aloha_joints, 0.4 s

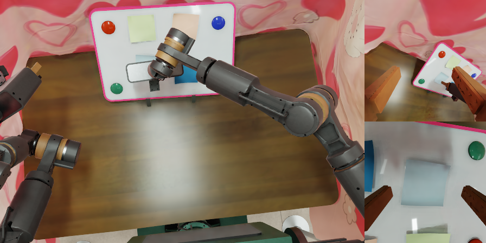R joints 3 116 136 32 -59 53 -128, 531 82 154, 32 14 -94, -8 99 13, 72. L joints -143 -99 111 -139 -6 143 -58, 480 346 372, 73 -19 -65, 21 -84 49, 53. Camera 199 24 1132, 17 -2 -98, -11 -99 0
[-2.502, -1.727, 1.941, -2.433, -0.113, 2.494, -1.005, 0.73, 0.057, 2.030, 2.374, 0.564, -1.027, 0.917, -2.239, 1.00]

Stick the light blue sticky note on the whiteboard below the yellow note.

[-2.502, -1.727, 1.941, -2.433, -0.113, 2.494, -1.005, 0.72, 0.047, 2.096, 2.284, 0.515, -1.133, 0.905, -2.097, 1.00]
